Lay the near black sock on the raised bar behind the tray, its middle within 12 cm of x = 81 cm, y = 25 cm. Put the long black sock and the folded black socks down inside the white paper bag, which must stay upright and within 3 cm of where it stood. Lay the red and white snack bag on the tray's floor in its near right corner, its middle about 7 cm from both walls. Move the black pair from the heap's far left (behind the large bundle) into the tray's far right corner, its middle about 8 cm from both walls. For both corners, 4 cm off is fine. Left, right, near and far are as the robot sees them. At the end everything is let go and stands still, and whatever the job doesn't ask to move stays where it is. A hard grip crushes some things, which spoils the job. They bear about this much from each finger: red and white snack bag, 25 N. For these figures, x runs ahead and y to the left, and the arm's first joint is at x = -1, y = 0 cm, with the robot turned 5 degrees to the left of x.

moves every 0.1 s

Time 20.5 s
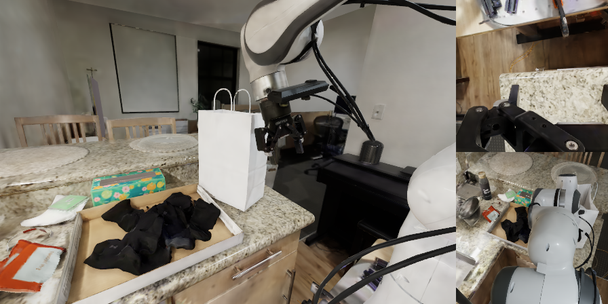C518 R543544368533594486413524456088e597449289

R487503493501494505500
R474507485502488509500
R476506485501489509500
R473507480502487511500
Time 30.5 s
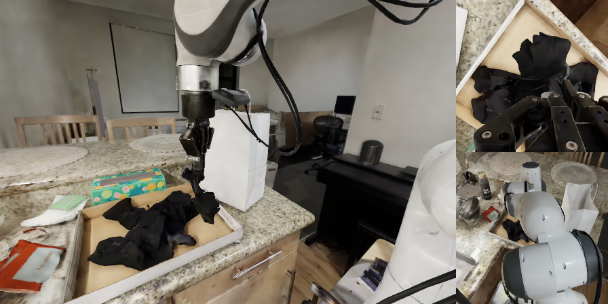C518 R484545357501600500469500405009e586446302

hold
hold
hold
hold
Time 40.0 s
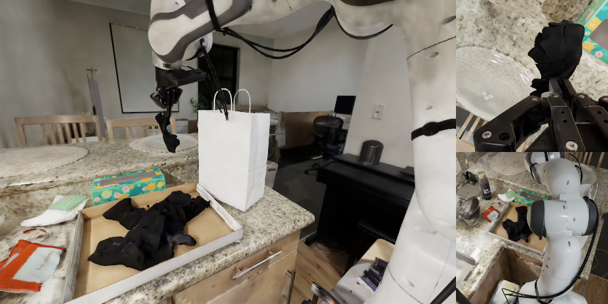C518 R443522430483591538448525418009e555459339

R475507530505501503492
R473508532505501503492
R471508537506501503492
R475508529505501502492
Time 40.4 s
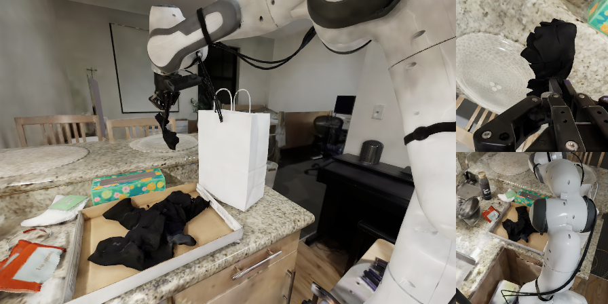C518 R439524438481589542446526420009e551464344

R473510530505501503492
R471511532506501503492
R469512536507501504492
R468521534506501503492
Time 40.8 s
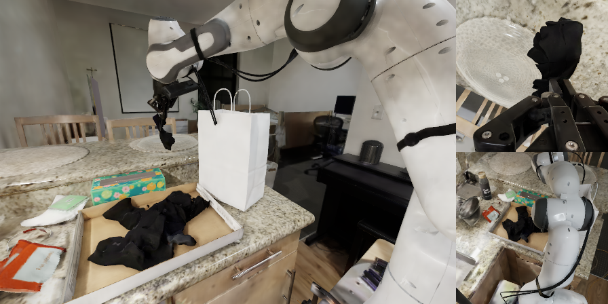C518 R432527450479586547443528423009e545473350

R468530529506501503492
R473525519505500502492
R476530506504499501492
R480533496503499500492
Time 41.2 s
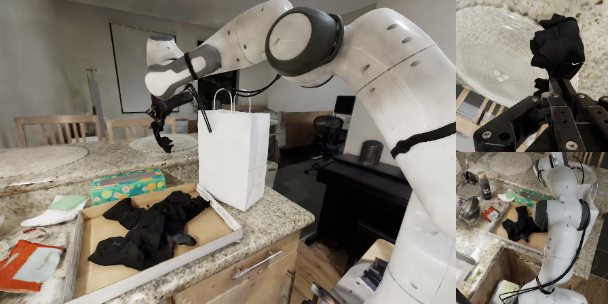C518 R427537456478584550441529425009e539481355

R485532491
R486536486
R488539484
R492533484
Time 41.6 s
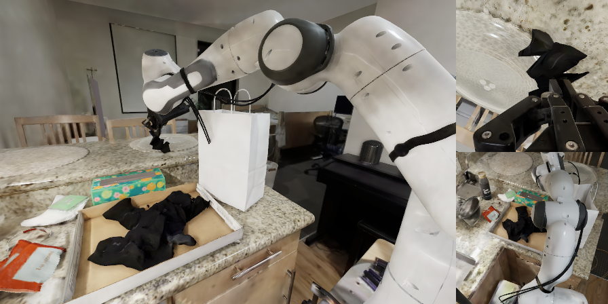C518 R423547454477584550441529425009e537485355

R492530483
R493526484
R494523484
R496517487
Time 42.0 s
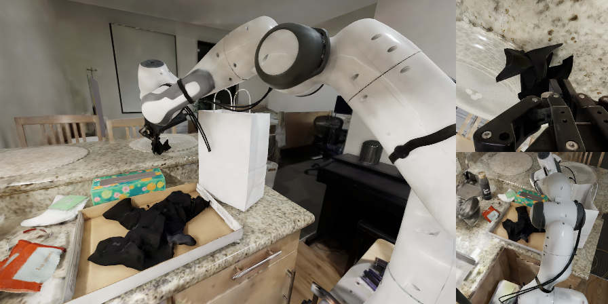C518 R421554451477583550441529425009e535486354

R497516489
R498516490
R498516490
R499517490
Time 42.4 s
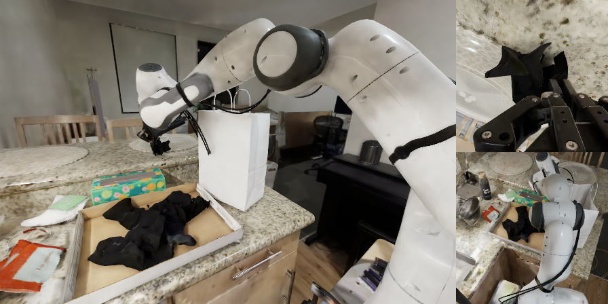C518 R419557449477583550441529425009e534487354

R499517490
R499516491
R500516491
R500514492
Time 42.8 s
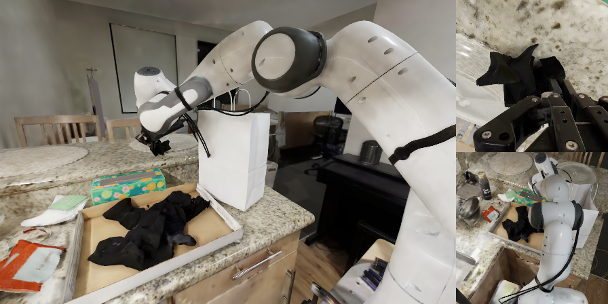C518 R418560448477583550441529425009e534488354

R501511494
R501507495
R501505495502499499540
R501504495502499499540
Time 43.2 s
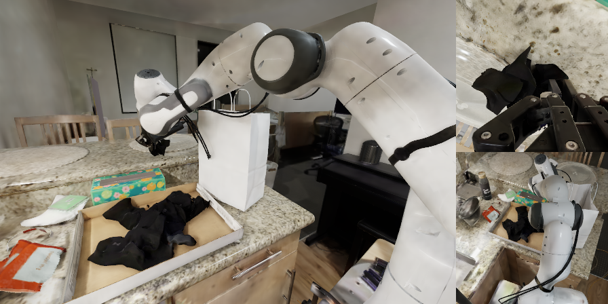C518 R418562448477583550441529425015e533488354

R501504494502499499540
R501503494501499499535
R501501494500499499526
R502498496500500499517
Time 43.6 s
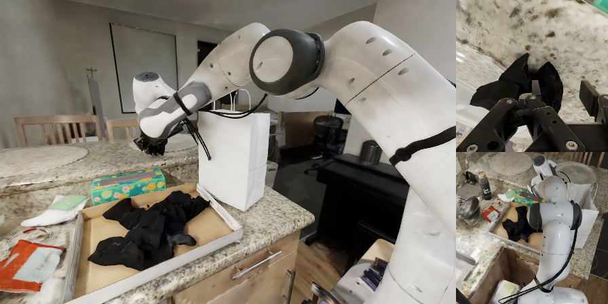C518 R418563447477583551442531425052e533488353

R502497498500500500508
R503496499
R502497499
R502498499
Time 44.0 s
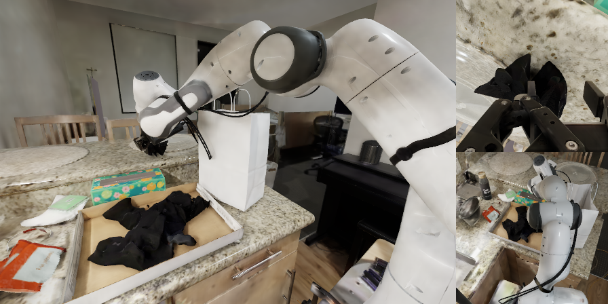C518 R419562446477583552442531425056e533487353

hold
hold
hold
hold
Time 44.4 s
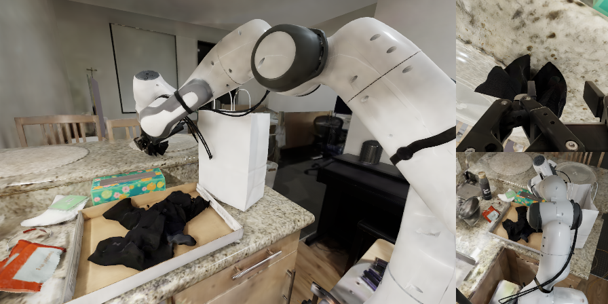C518 R419562446478583551442531425056e533487352

hold
hold
hold
hold
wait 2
